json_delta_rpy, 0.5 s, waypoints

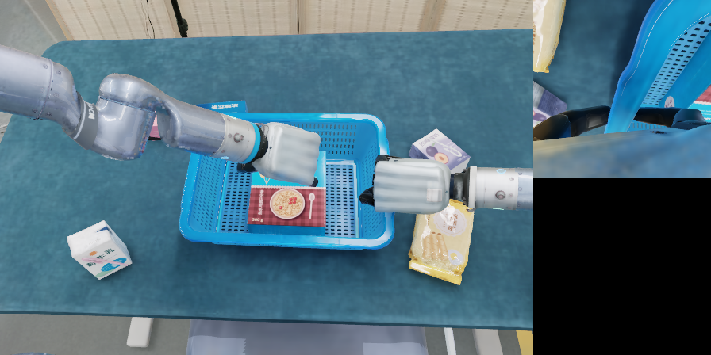R 380 -125 94, 45 13 -88, -21 98 4, 17, tips -4 100 108, -21 118 137, -24 80 87, -36 83 68, -53 81 63. L 380 60 129, 20 36 -91, 3 -93 -36, 99, tips 5 67 138, 17 156 141, 23 75 89, 35 81 71, 51 82 61. Camera 3 -1 712, 53 10 -84, 8 -99 -7

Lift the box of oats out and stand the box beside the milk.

{"right": {"position": {"x": 0.0, "y": 0.1, "z": 0.1}, "grip": 0.01, "index": {"index_x": 0.0, "index_y": 0.5, "index_z": 0.2}}, "left": {"position": {"x": 14.6, "y": -30.6, "z": -14.3}, "rotation": {"roll": 2.2, "pitch": 7.1, "yaw": -1.7}, "grip": 1.00, "thumb": {"thumb_x": 0.0, "thumb_y": 0.1, "thumb_z": -0.1}, "index": {"index_x": 0.0, "index_y": -0.1, "index_z": 0.0}}}
